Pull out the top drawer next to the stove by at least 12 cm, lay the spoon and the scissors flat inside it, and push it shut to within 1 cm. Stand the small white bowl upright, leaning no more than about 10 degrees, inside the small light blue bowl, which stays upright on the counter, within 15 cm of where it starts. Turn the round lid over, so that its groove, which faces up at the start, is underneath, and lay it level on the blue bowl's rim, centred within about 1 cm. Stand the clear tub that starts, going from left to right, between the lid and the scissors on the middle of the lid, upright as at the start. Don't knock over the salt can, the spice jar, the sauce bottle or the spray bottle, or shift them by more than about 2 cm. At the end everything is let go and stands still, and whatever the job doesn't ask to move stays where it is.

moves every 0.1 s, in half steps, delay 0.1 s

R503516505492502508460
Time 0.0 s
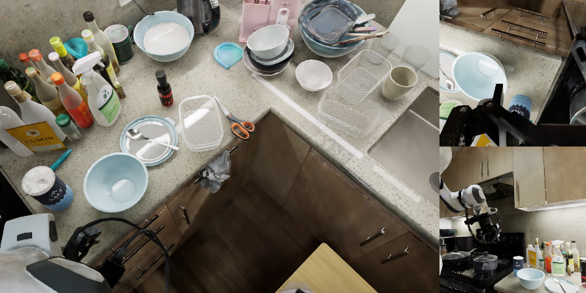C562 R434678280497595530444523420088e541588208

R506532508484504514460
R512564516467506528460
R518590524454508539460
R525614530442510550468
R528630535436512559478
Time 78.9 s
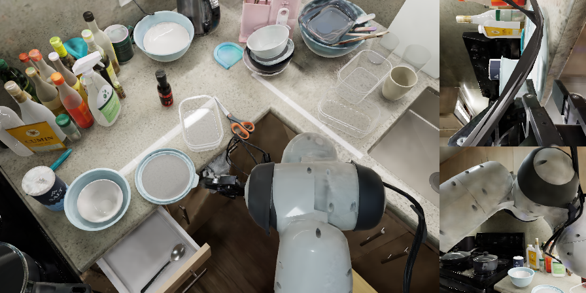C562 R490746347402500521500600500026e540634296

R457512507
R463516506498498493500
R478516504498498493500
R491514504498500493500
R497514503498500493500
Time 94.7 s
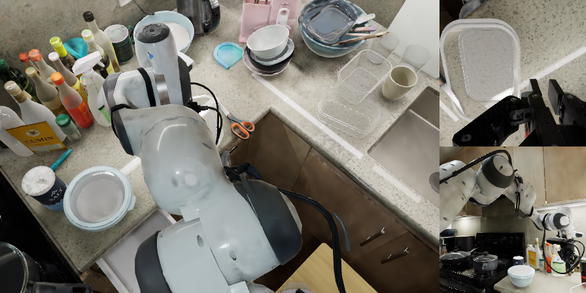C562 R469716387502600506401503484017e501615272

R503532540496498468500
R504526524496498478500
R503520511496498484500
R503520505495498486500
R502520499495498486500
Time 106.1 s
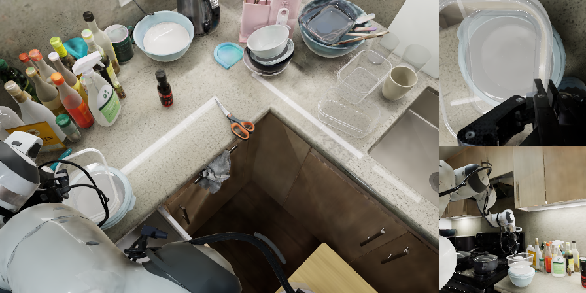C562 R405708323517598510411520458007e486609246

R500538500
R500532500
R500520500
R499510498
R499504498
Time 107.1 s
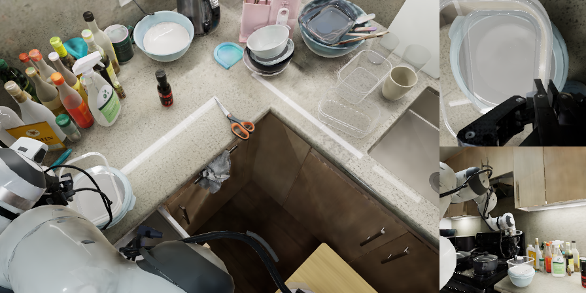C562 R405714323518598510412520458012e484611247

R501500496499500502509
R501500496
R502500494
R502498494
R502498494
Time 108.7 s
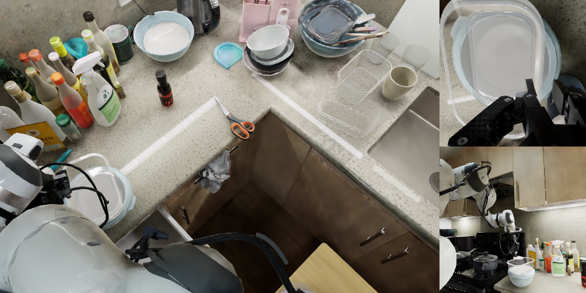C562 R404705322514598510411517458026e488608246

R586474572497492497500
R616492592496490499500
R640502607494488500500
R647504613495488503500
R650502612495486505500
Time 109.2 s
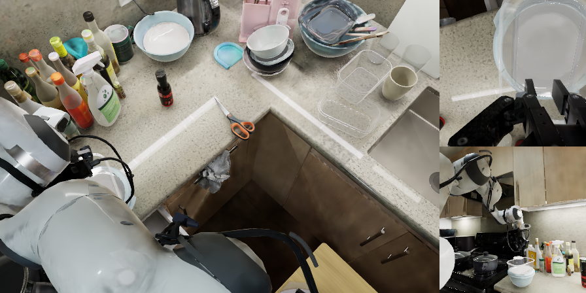C562 R424702339514599508413516454026e495604250

R646502609494486507500
R642506608496484507500
R640512609496484507500
R638524609496484505500
R636534610496486505500
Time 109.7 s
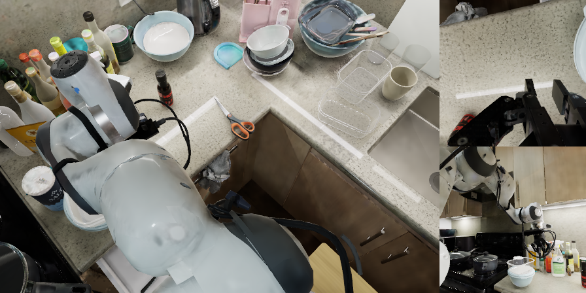C562 R452704360509599506416511447026e503603257

R631548613496486505500
R629560619496486505500e516542577
R628568623497484503500e515554589
R624570628497484503500
R619568633497484503500
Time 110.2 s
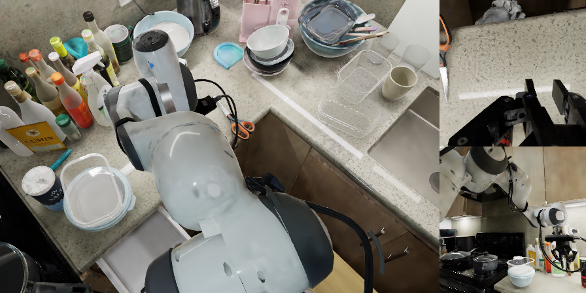C562 R480713378504600504419506441026e509607267

R616568636497484503500
R614568635497484503500
R612570635496484505500
R597564620495486503500
R583558606495486503500
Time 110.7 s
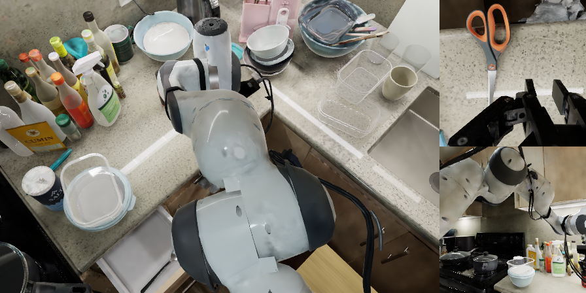C562 R505723398501600503423503436026e514617282

R554544581495488503500
R530532562495490503500
R509520542496492501500
R496512528496492501500
R493510519496492499500
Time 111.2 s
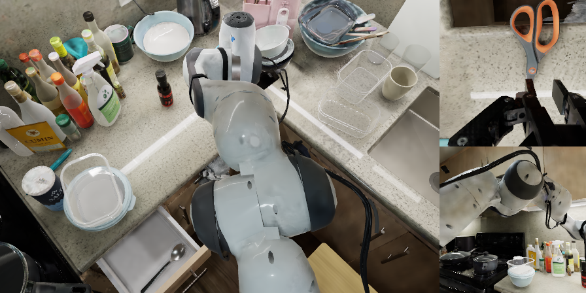C562 R513728407499600503425501434026e518627290

R492508512496494501500
R497510510494494498500
R500510508494496498500
R501508513
R500502516
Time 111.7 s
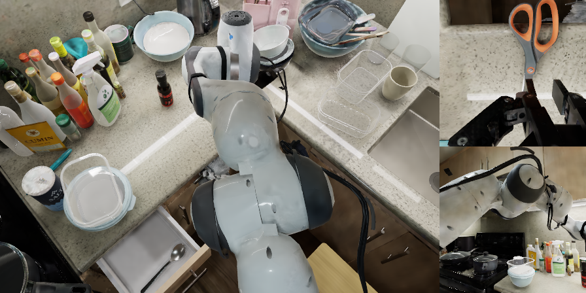C562 R513730407500600500426500433026e518629292

R498494514
R495490509
R497490503
R498494499
hold
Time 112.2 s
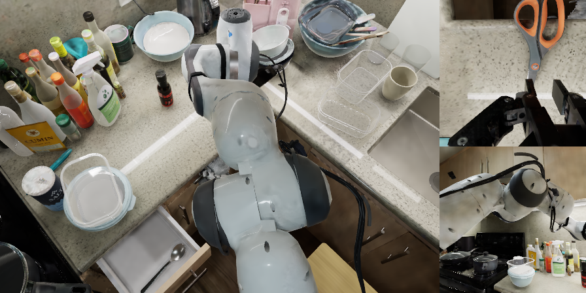C562 R513730410500600501427500432026e518632293

R501500496
R501500496
R501500496
R501500496
R501500496
R501500496
R499500496
R499500496
R499500496
R499500496
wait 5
R499514498502500501514
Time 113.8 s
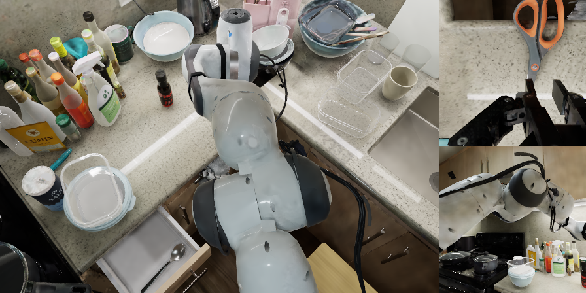C562 R513730409500600500426500432026e518632293

R499530498502500501514
R498562501502502501512
R497584503
R497596510502504501500
R500600515
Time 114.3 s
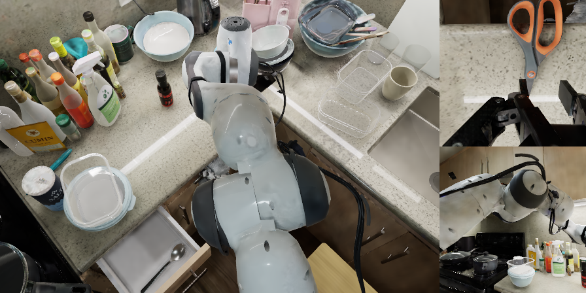C562 R512738407499600499426499433040e518633294

R502582517504504499500
R500562521504504499500
R500536521506504500500
R500518523506502500500
R500510523
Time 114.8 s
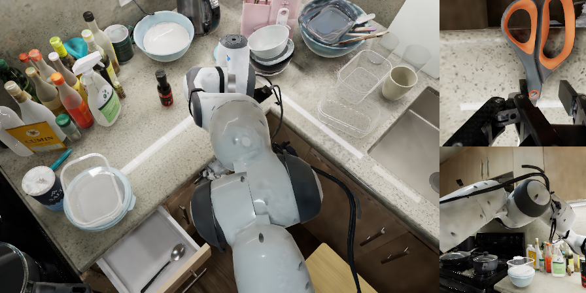C562 R512748406500600499425499434040e517638296

R500508521
R501508519
R501508519
R502508517
R500508515
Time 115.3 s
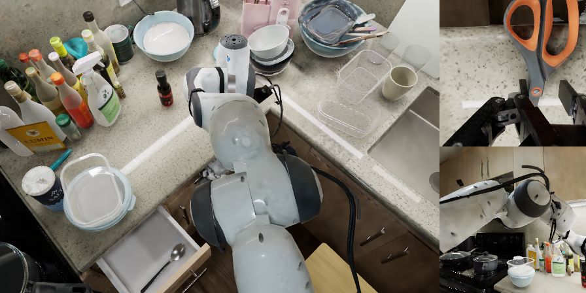C562 R512748407500600500425500434040e517638296

R501508513
R502504509
R502502507
hold
hold
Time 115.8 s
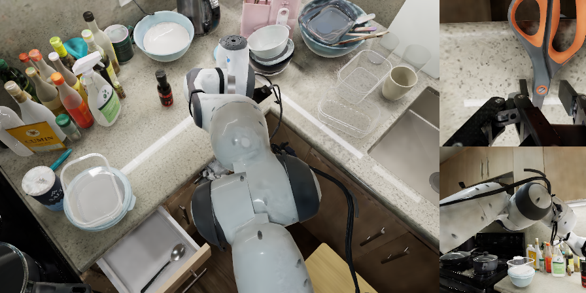C562 R512750409500600501425501434040e517640296

hold
R499498496
R499498496
R499498496
R499498496
R499498496
R499498496
R499498496
R499498496
R499498496
R500498494
R499498496
R499498496498500499460
R499498496498500499460
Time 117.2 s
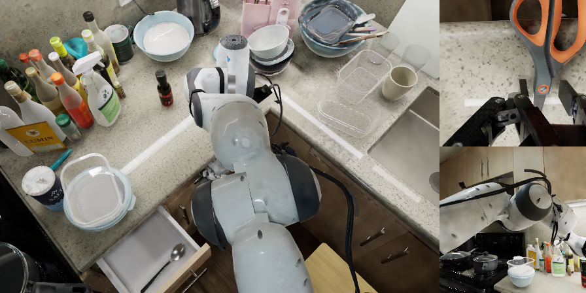C562 R512750409500600501425500434037e517641297

R501498498500500500463
R500496500500500500473
R502496501500500500479
R502496501500500500479
R502496501500500500479
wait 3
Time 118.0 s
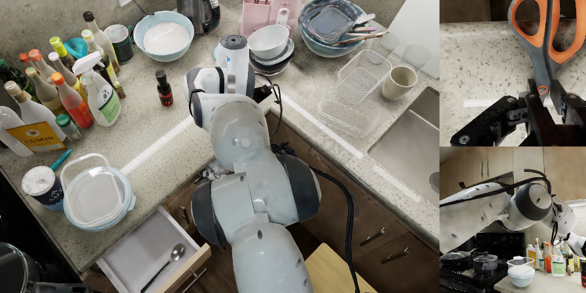C562 R512749409500600501425500434021e517640296

hold
R502500501
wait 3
R502480501
R500460500
R499428498
R496404493
R489408472500508500490
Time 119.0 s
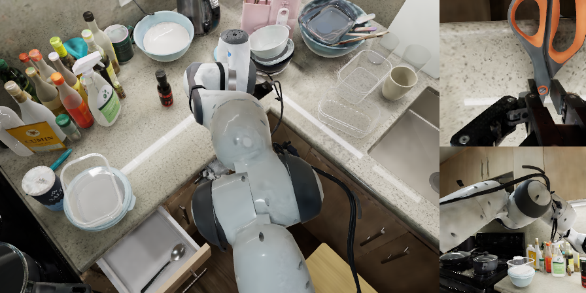C562 R512744409499600501425500434021e517637295

R481424449501516498490
R465458407499530498490
R453486371499542498490
R440502340499552496490
R433506322501558496490
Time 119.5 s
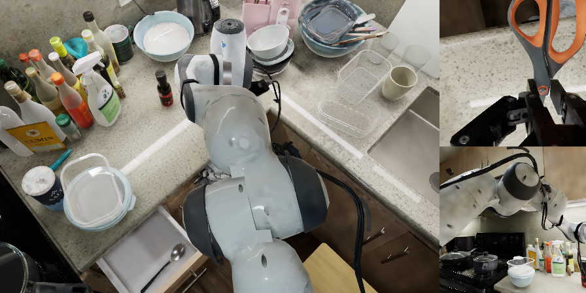C562 R505732398499600499413499450021e514623285

R433504309502560499490
R434500303504562499490
R439496302506562500490
R442494305506562500490
R443494308506562500490e534410383
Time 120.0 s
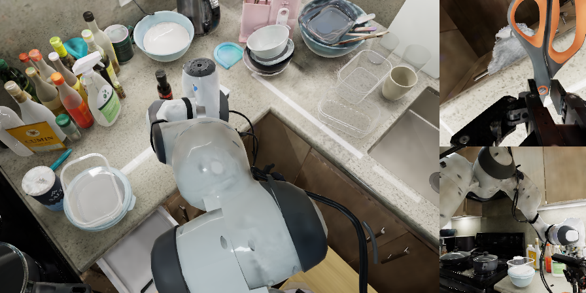C562 R491734369500600498401500484021e508608269

R444494312506562500490e545420390
R443492316506562500490
R440490319506562502490
R437490323508560502490
R436490327508560502490
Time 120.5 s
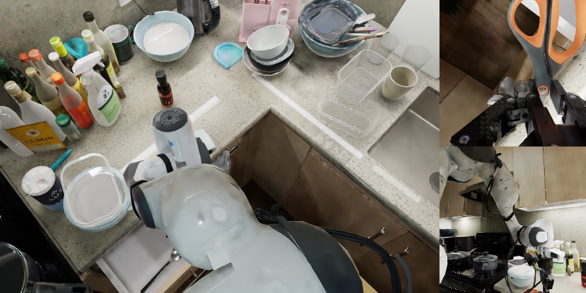C562 R477734332502600497404502529021e513596250

R437490329508560502490
R436490333508560502490
R439496352508556502490
R442504372507552504490
R445528412509538505490
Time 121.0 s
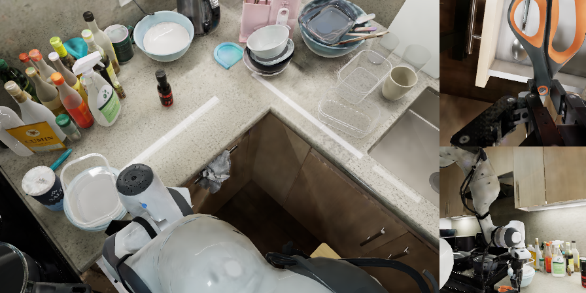C562 R464735301503600497423504563021e518591240

R447552446507524504490
R450574480507512504490
R448592502505506504490
R456586515
R461572520
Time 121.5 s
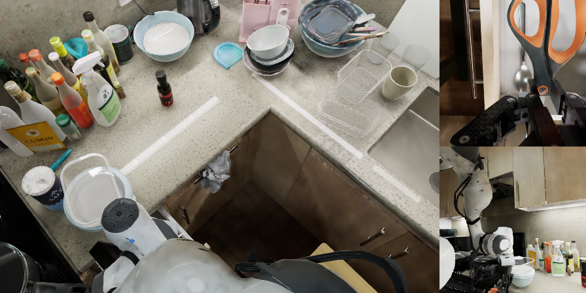C562 R457745293501600498431502572021e512593239

R469546523504496499490
R475526522506496502490
R478510519505496504490
R481504516505496505490
R484502512503496505490
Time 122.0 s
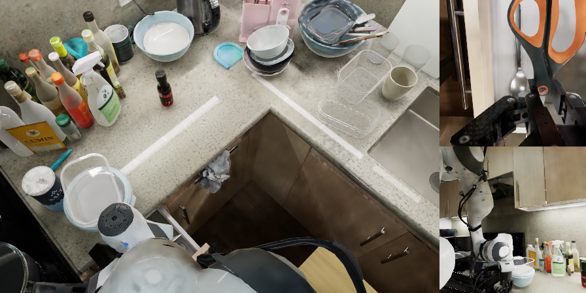C562 R455751294503600499431502572021e504596242

R485504510503496503490
R489504509
R492506506
R496504505
R499504502
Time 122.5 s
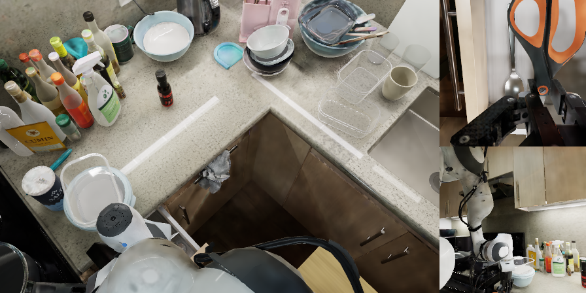C562 R453751295501600501430501571021e503597242

hold
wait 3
R498514499
R498532501
R495564503500502500490
R494592507
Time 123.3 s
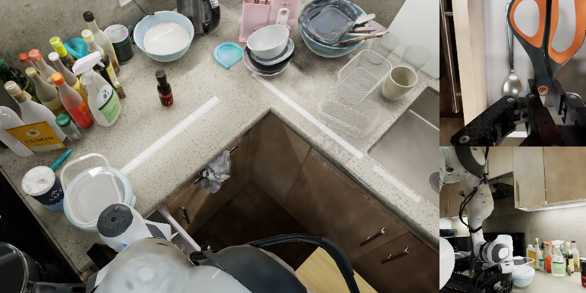C562 R452754295501600501430500571021e499600245

R491614510501504498490
R490626512
R488620513
R488612513500504500490
R488584513
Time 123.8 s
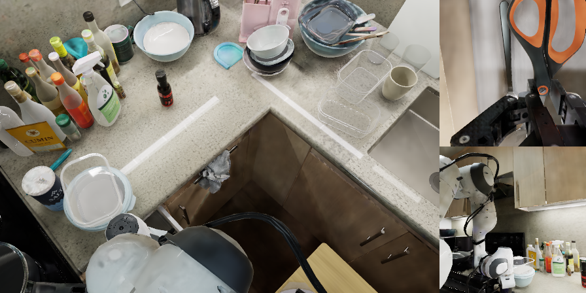C562 R452774296501600501431500572021e488610252

R489560511
R492532508
R492514506
R495502503
hold
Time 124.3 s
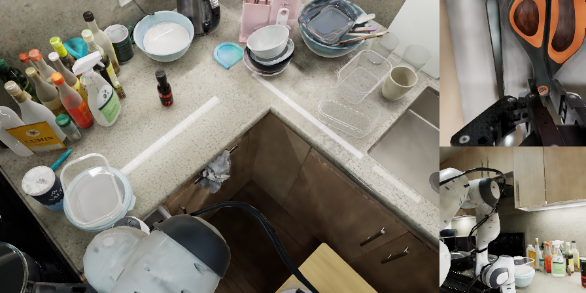C562 R450781297501600501432500573021e483618257

hold
hold
hold
R501498498500500500514
R501498498500500500513
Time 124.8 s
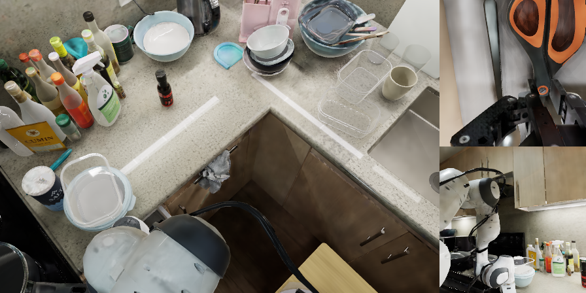C562 R450781298501600501432500573021e483618257

R501498498500500500513
R501498498500500500506
R501478498
R501458498
R502424499
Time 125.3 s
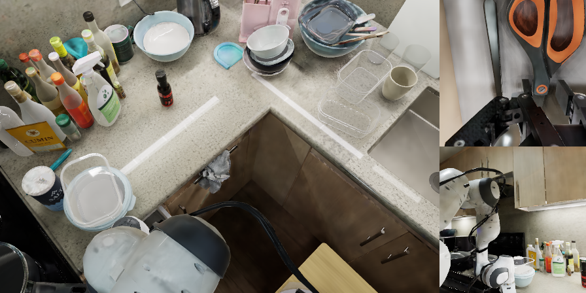C562 R449781298500600501432499573034e485616256

R507392496
R514370487
R518356480
R533370463494500498500
R548388447491500502500
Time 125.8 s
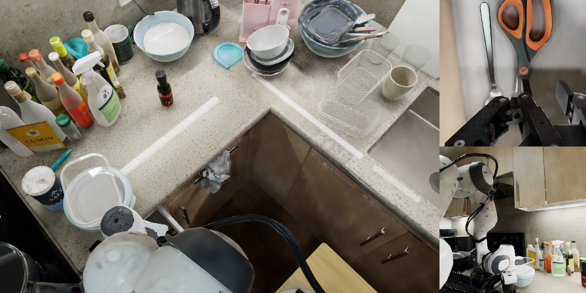C562 R447762300498600502431497572034e493606249

R574420421485500510500
R596444400481498517500
R615460378476496527500
R624466366476494533500
R620482375482494534500
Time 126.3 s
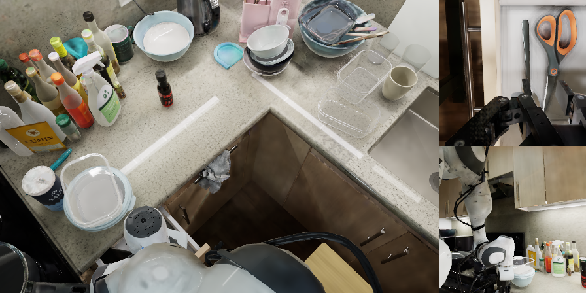C562 R461753284486598489432498573034e508595242

R611494383484492535500
R591518397488492534500
R573538410490494535500
R547552434494494529500
R531564455496496524500
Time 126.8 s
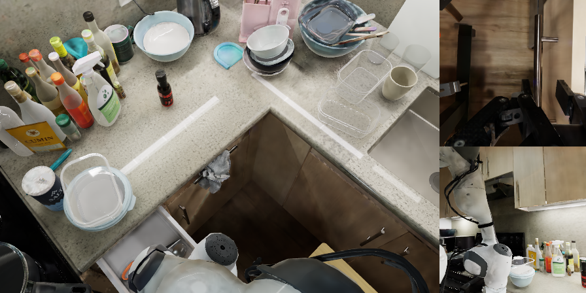C562 R479757265466592482431488571034e514592241

R515574477498496516500
R505582491497498510500
R495588505500500508500
R490592512500500506500
R492582512
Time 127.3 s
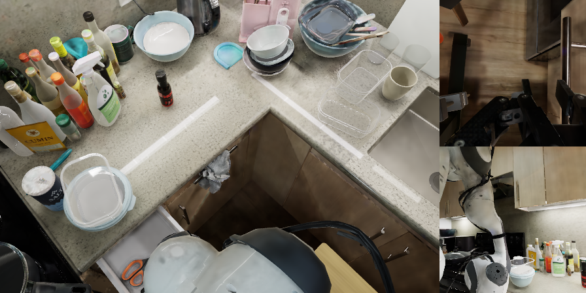C562 R481767260459590482430483570034e506598249

R496570513e448564569
R498548514e468546549
R496530513
R495516509
R495508505
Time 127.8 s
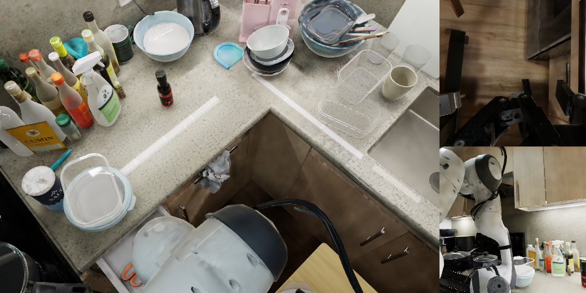C562 R481777261459590482430482569034e498606258

R493504502
R493504502
R495504503
R498504501
hold
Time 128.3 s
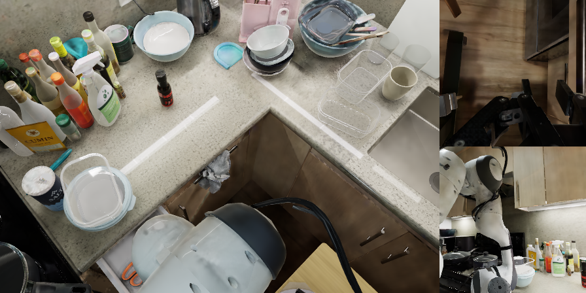C562 R480777262459589482430482569034e498607259

hold
hold
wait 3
R494498507501500502500
R487500515
R481500522503500505500
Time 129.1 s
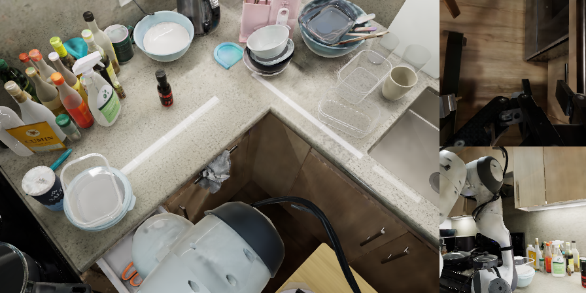C562 R479777262458589482431481570034e497608260

R478502527505500505500
R461504543509500513500
R444504561516498519500
R428506582520498526500
R416506593524498532500
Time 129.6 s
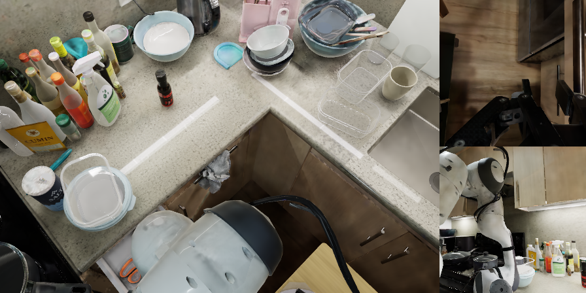C562 R475778266453587485432475569034e497609261

R410506600526498532500
R410506602528498533500
R410506600529496531500
R413506598529496531500
R413506596529496531500
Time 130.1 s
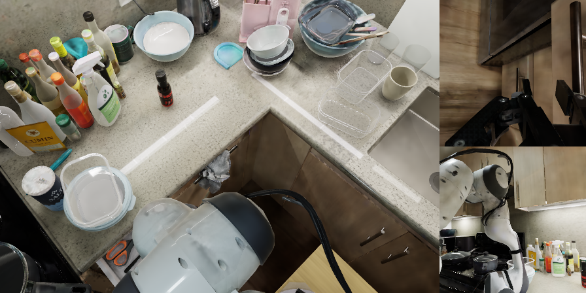C562 R460779281437578496438453563034e494614266

R413504596529496531500
R414504594529498529500
R416504595527498528500
R428502582525498523500
R437502570519496520500
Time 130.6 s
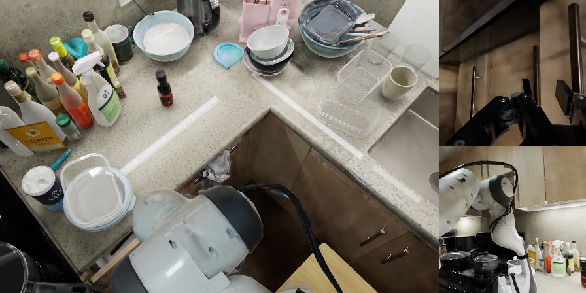C562 R448780294426567506447436555034e492621271

R451500557515498513500
R462500548512498508500
R466498540509498505500
R469496537507498504500
R467494537507500504500
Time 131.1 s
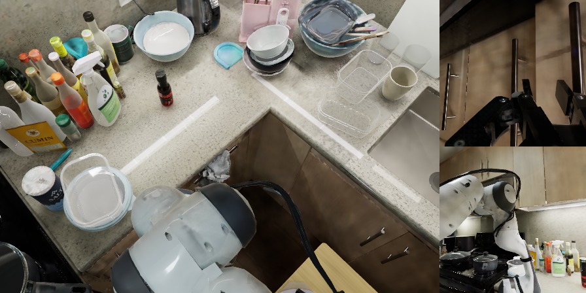C562 R440781302421561509451429550034e490626274

R467494537505500504500
R465494538505500504500
R465494538505500504500
R465492536
R466492534
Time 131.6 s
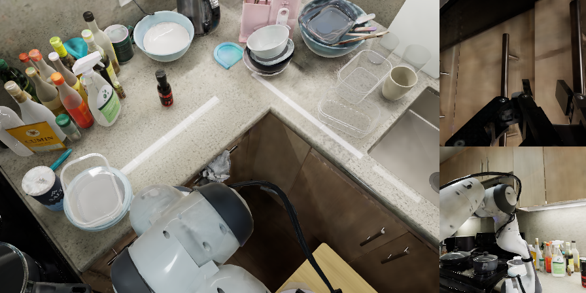C562 R437782306420559510452427548034e490627275

R472492526
R478492521
R483492516
R484490514
R484490514
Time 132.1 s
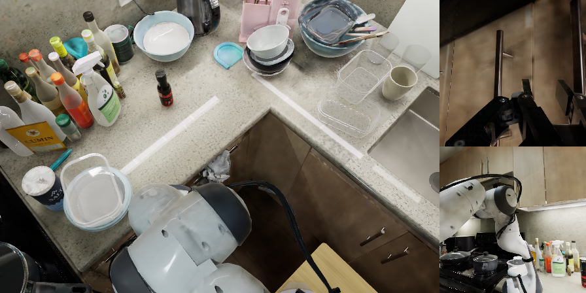C562 R435782308420559511452426548034e489629275

R484490512
R484490512
R484490512
R494492507500500500540
R504494499500500500540
R517484490500500500540
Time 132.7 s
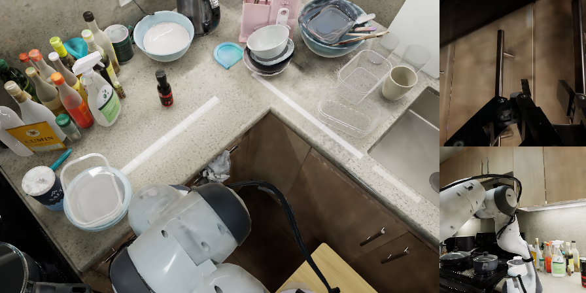C562 R436783307420560510452427549045e489628275

R527470485501500502540
R545448473503500503534
R560428463503500503525
R562396463502500501516
R561374461499500498507
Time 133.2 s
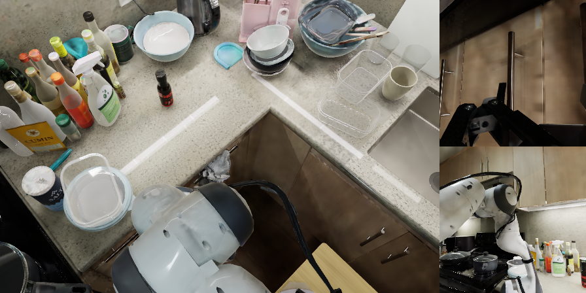C562 R441782305421560511452428550085e491626274

R555346457494498492500
R553328457489498487500
R551312458488498484500
R551302458488498484500
R552306454488498484500
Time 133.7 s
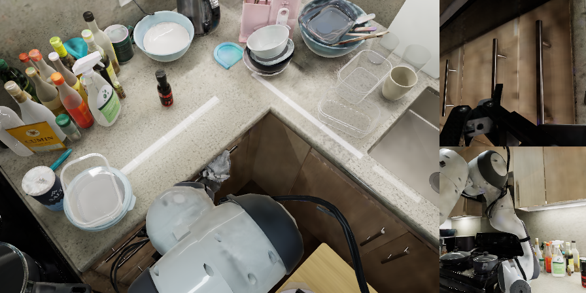C562 R449754303425565509448433554088e506604259

R551314450488500484500
R547342451489500487500
R542366452491500487500
R536406454494500490500
R530438459496498493500
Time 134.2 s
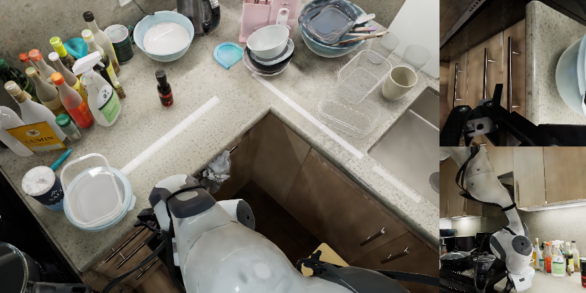C562 R453728301429571505445440558088e525589237

R523470461498498493500
R520490466498498493500
R516502471498498493500
R513506475498496493500
R513506477500496494500
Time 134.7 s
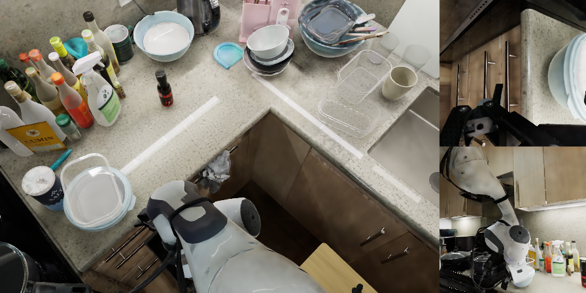C562 R455721299430571505445441559088e533587229

R512504478500496494500
R509502482
R506498487
R502496492
R501496498
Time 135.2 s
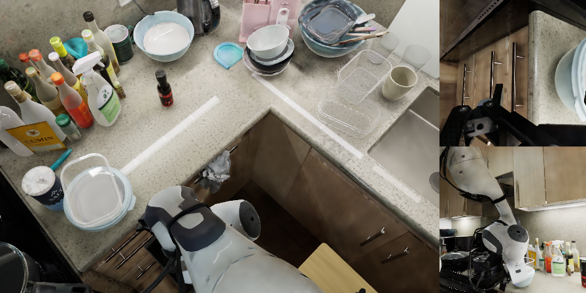C562 R457722296432573504442443558088e534587228

R500498500
hold
hold
hold
hold
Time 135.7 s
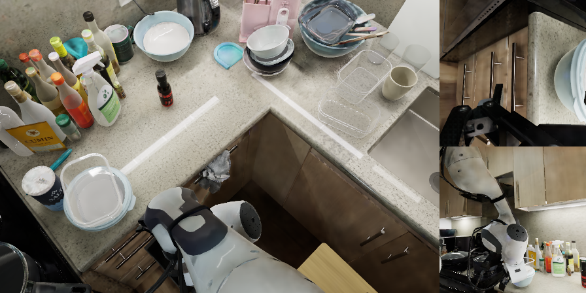C562 R457721296432573504442443558088e535587227

hold
hold
hold
hold
hold
